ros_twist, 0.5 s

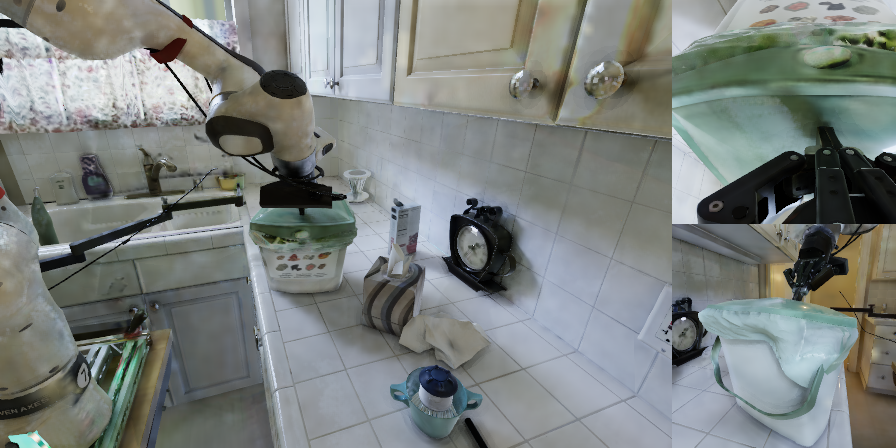R 476 226 242, 18 55 -82, -95 31 0, 0. Camera 333 -498 520, 28 88 -40, 95 -30 0

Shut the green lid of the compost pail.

twist: {linear: {x: -0.019, y: -0.056, z: 0.140}, angular: {x: 0.00, y: -0.01, z: -0.01}}
gripper: {position: 0.040}
